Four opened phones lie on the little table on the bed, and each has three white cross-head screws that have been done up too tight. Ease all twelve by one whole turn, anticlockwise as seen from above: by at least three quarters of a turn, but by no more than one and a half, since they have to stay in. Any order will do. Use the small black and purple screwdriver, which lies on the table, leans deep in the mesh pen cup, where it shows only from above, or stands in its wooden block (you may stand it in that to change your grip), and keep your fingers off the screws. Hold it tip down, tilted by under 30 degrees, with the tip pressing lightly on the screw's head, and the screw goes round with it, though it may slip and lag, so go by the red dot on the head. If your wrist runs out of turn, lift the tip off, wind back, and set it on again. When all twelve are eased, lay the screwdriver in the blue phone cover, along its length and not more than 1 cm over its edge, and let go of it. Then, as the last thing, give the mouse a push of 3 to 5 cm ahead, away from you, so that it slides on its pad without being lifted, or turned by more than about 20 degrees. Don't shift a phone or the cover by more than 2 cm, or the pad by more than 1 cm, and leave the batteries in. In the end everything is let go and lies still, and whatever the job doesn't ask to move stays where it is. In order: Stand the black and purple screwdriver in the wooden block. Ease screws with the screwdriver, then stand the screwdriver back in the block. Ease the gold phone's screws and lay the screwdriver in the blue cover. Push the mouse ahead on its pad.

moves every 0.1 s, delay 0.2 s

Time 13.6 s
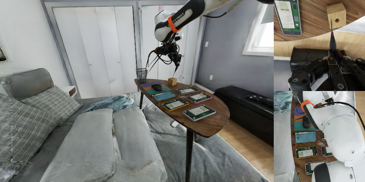C525 R573547447550585516470499595011e588477327

R491495510505501484490
R494496508504501488490
R497496507503501491490
R498497506503501492490
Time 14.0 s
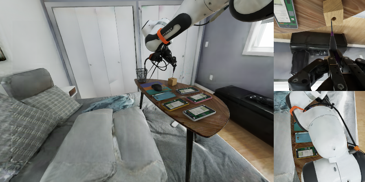C525 R569549449565574520470501595011e581483330

R498497504503501493490
R498497503503501494490
R498497502502501495490
R498496501502501496490
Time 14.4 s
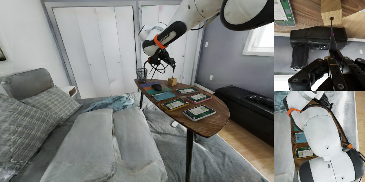C525 R569550450569569521470501595011e578486331

R499494501
R500493501
R500492500
R500492500
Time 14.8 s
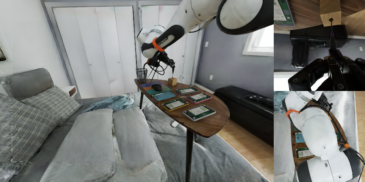C525 R568551451571567522470501595011e577488331

R500492500
R499494500
R499497500
hold
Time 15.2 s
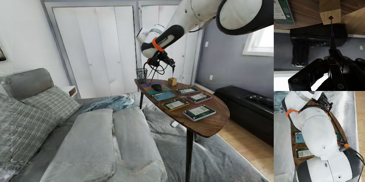C525 R569549451572566522471500596011e576488332

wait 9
R502501500
R502502500499500501490
R503505501
R504507501
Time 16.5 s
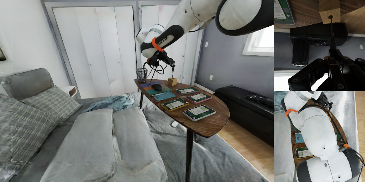C525 R568549451572566522471500596011e576488332

R503507501
R502510500
R501511500499499502490
R500513500
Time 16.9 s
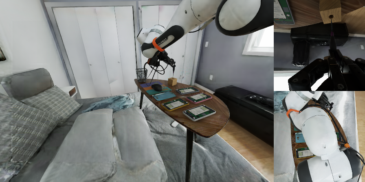C525 R570550451572566521472501596011e577489332

R500512500
R499513501
R499515501
R499518501
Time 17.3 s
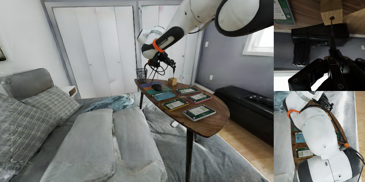C525 R570551451572566520472501596011e577489333

R499519501
R499518502
R499517502
R498516502500498502490
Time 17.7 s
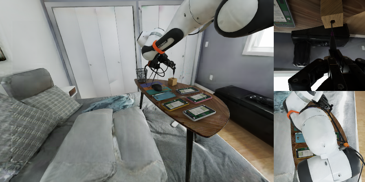C525 R570555451573566520472502596011e576490333

R498515502500498502490
R498515501500498503490
R498515502501498503490
R498515502501498503490
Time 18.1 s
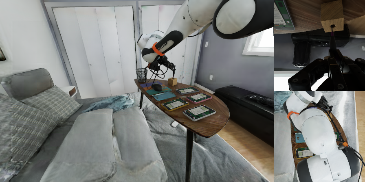C525 R570558451573566520472502596011e576490333

R499514501501498503490
R499513501
R499512501
R499510501
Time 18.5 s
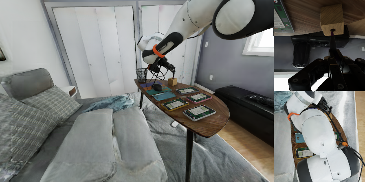C525 R570560451572566520472502596011e576490333

R498508501
R498507502
R499506502
R499506502
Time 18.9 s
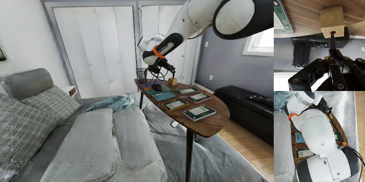C525 R570561451572566520472502596011e576490333

R499506502
R499505501
R500502499
hold
hold
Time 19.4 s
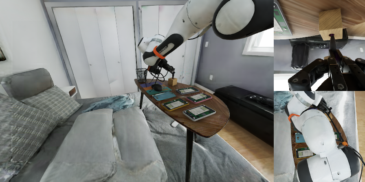C525 R570563452571567522470501595011e576490333

hold
hold
hold
hold
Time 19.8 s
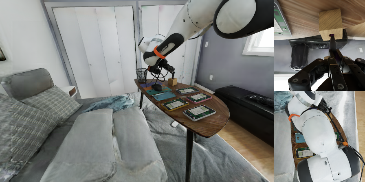C525 R570563452571567522470500595011e576490333

hold
R500500499499501500536
R500500499499501499536
R500499499499501499535
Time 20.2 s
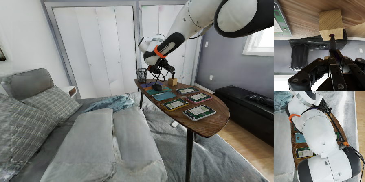C525 R570563451570568522470500595011e577489333

R500499500499500499525
R500499500499500499517
R500499500499500499509
hold
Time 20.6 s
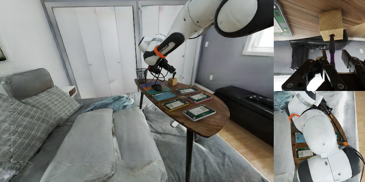C525 R570563451570568522470500595046e577489333

hold
hold
hold
hold
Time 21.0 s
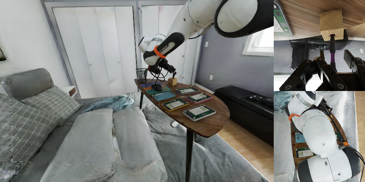C525 R570563451570568521470501596046e577489333

hold
R499501502
R499501502
R500502501
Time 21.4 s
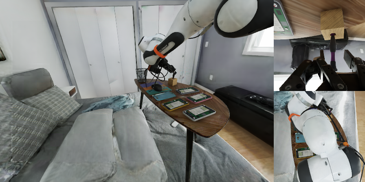C525 R570562451571568521470501595046e576490333

R500501501
hold
hold
hold
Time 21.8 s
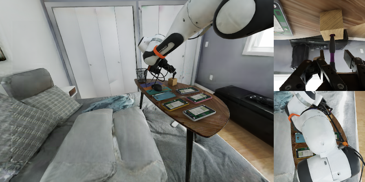C525 R570563451571567521470501595046e576490333

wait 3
R500501499500500502500
R500502499499500504500
R501503499498500509500
R501504500497500513500
R501504501497499518500
R500503501497498520500
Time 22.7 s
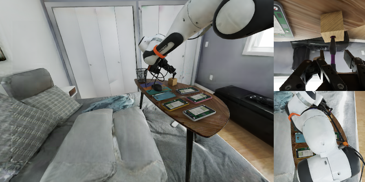C525 R570564451568571518472502596046e577490334

R499504499497497522500
R499505496496497522500
R498506494496498522500
R498506493496498522500
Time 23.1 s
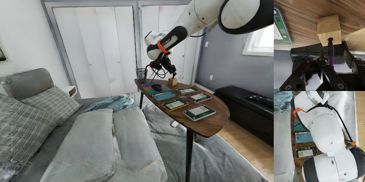C525 R570565453553583515472501596046e582487334

R497506493497498522500
R497506492497498521500
R497505492497498521500
R497505491497498521500
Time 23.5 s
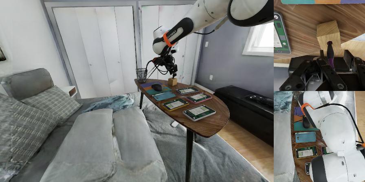C525 R570568453535593511471500596046e588484335

R498504492497498521500
R498504492497499521500
R498504492498499520500
R498503492498499520500
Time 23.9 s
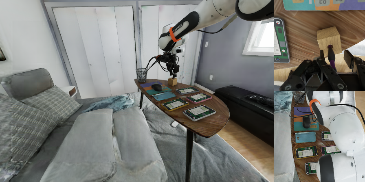C525 R570570452516599506470499596046e594482335

R498502492499499516500
R498501492499499512500
R497499493500500507500
R496499493501500504500
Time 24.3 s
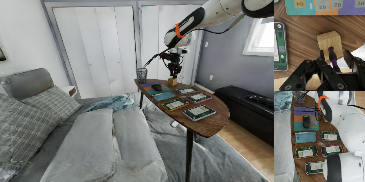C525 R571571452499600502470497595046e598481336

R496498493502500503500
R497498493
R499498494
R501498493
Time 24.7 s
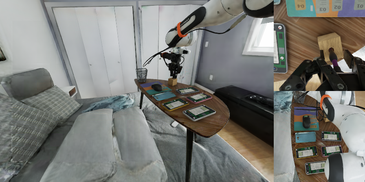C525 R570571452496600503470496595046e599480335

R502499494
R501501495
R501502498
R500502500
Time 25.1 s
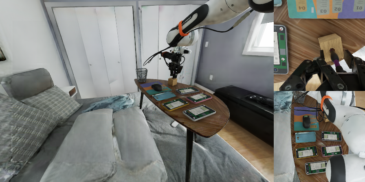C525 R570570451495600504470495595046e600478334

R500502502
R500501502
R500500502
R500500502
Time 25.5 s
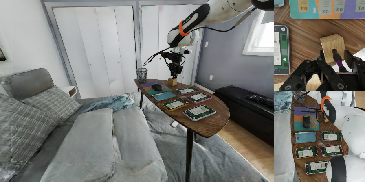C525 R570570450495600504470495595046e600478333

R500500502
R500500502
R500500502
R500500502
R500500502
R500500502
R500500502
R500500502
R500501502
R500501502
R500502501
R500502501e499503502
R499502501e499503503
Re499502502
Re499502502
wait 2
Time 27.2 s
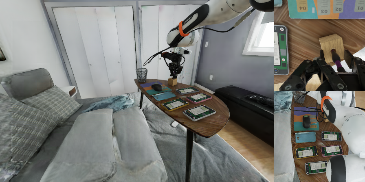C525 R570571451495600504470495595046e600478334

hold
hold
R500499499499500499460
R500499499499500499460
R500500499499500499460
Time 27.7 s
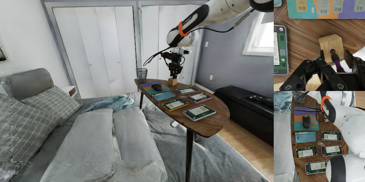C525 R570571451495600504470495595044e600478334

R500500499499500499466
R501500499500500499475
R501500499500500500483
R501500499500500500483
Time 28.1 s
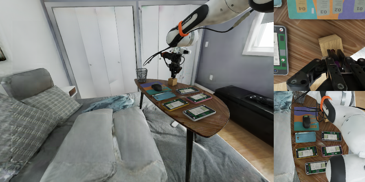C525 R569571451495600504470495595018e600479334

R501500499500500500483
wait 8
R501496499
R501492499
R501482499
R501472499
R501463499
R500458499
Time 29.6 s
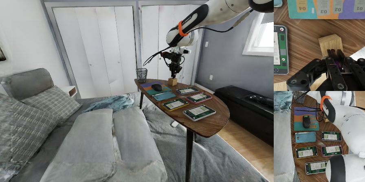C525 R569569451495600503470495595018e600478334

R500464499
R499472499
R500483499
R500491500
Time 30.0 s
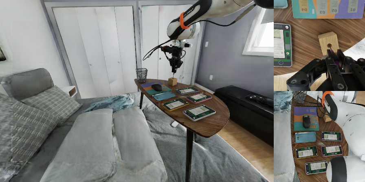C525 R570559451495600504470495595018e601477332

R500495500
R499496500
R499496500
R499496500
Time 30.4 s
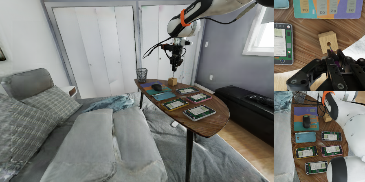C525 R570557451495600504470495595018e601476332

R499497500
R499497500
hold
hold
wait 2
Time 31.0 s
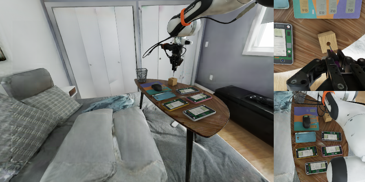C525 R570556451495600504470495595018e601476332

hold
R499500495499502500490
R499500491499504500490
R499499480499509499490
R499499470499513499490
R499499459498517499490
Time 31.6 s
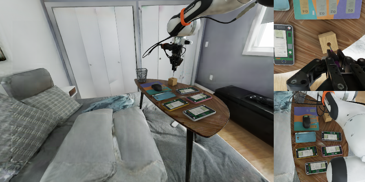C525 R569556450495600503473496596018e601475330

R499499454499519499490
R500499452499519499490
R501500451500520499490
R501503455501519500490
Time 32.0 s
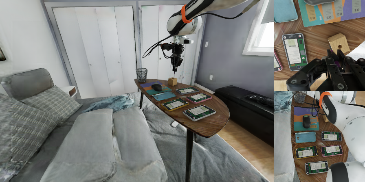C525 R568555439498600500491500600018e601471324

R501506460502517500490
R502507469502513500490
R502511476502510500490
R501513483503508501490
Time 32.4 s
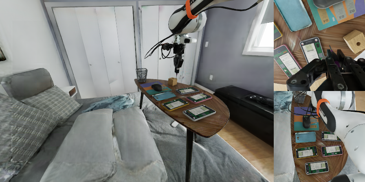C525 R567555427500600498509502600018e603466316

R501514487503506501490
R500513490503505501490
R500511492503504501490
R500508495503503501490
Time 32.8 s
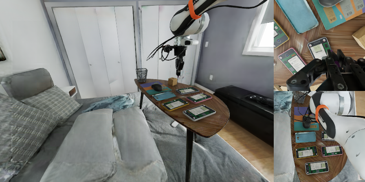C525 R568558422501600498516502599018e604464312

R500508496503502501490
R500508497503502501490
R499509497503502501490
R499507498503502501490
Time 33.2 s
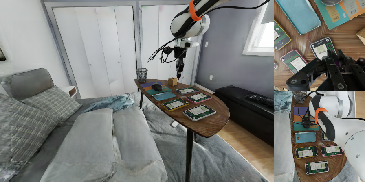C525 R568560420501600498519502598018e605463311

R499505499503501501490
R499503501503501502490
R499502501503500502490
R499502502503500502490
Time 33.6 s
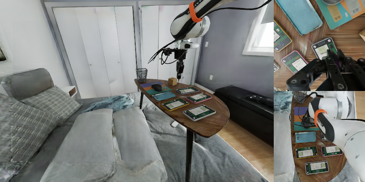C525 R568562419501600497520502598018e605463311

R499502502503500502490
R499502501
hold
hold
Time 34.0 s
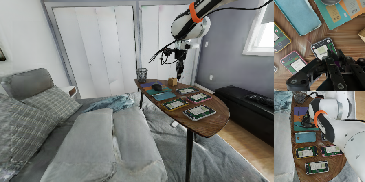C525 R568562420501600499520500598018e605463310

hold
R499500500500501500490e500500500
R499501500500506500490e500500501
R499504500500512500490e500501502
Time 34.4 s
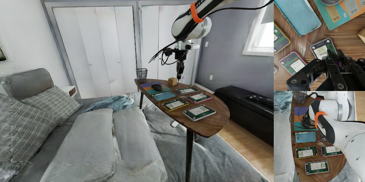C525 R568562419500600500520500598018e605462310

R499506501500519500490e500501503
R499508501500525500490e500502504
R499509501500529500490e500502505
R500511502500532500490e499502506
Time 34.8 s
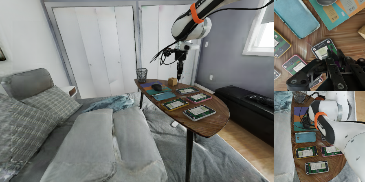C525 R567563419500600501535500594018e605462310

R500511503500532500490e499503507
R500512503499531500490e499503507
R500511504499528500490e499503508
R499510505499524500490e499504508
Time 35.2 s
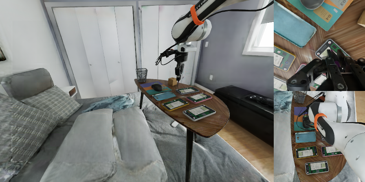C525 R567565418500600501563500578018e605462310

R499509506500517500490e499504508
R498508506500510500490e499503508
R499506506500506500490
R499505506500503500490
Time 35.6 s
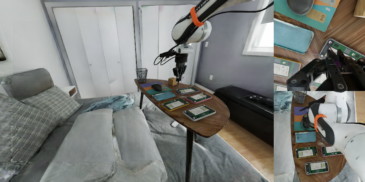C525 R567567418499600501577500564018e606462310

R499505506
R499505505
R499505505
R499503504
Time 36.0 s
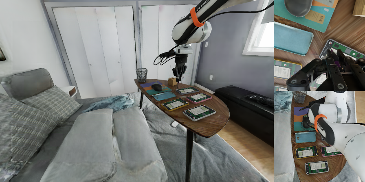C525 R567567418499600501578500562018e606463310

R500501504
R500499504
R500498503
R500498502
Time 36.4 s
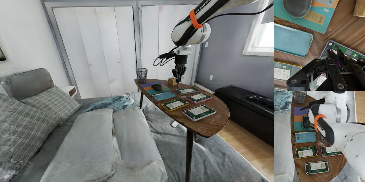C525 R567569419499600501579500562018e605463311

hold
hold
hold
R501500498
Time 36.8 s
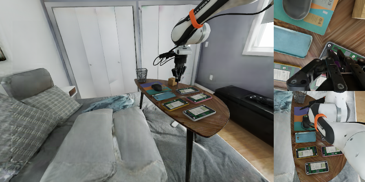C525 R567568420499600501578500562018e605463312

R501500498
R500500498
R500500498
R500500498
R500500498
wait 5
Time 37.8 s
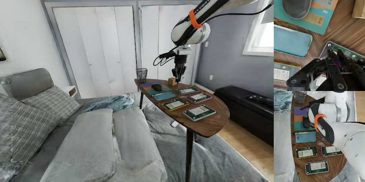C525 R567568419499600501578500562018e605463312

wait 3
R500501500e499501501
R501504499499500499490e499501502
R501505499e499501503
R501505500e499501503
R501504500
R500503501
hold
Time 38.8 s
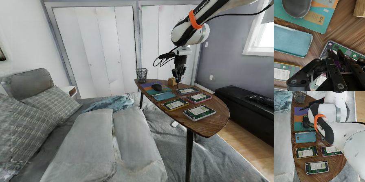C525 R567569419500600500578500562018e605463312

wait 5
Re500501502
R500502500499499500490e500501502
R500502500499498500490e500501501
R500502500499496501490e500500501
R500502500500494501490e500500501
R500502500500491501490e500500500
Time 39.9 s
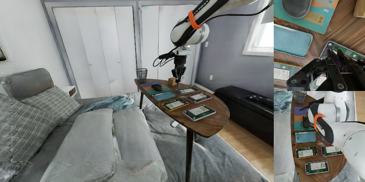C525 R567569419501600499578500562018e605464313

R500502500500489501490e500500500
R500502500500488501490e500500500
R500502500500486501490e500500500
R500502500500485501490e500500500
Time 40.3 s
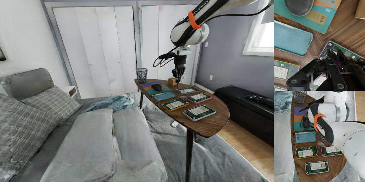C525 R567569419501600499573500568018e605464313

R500502500500483501490e500500500
R500502500500482501490e500500500
R500502500500480501490e500500500
R500502500500479501490e500500500
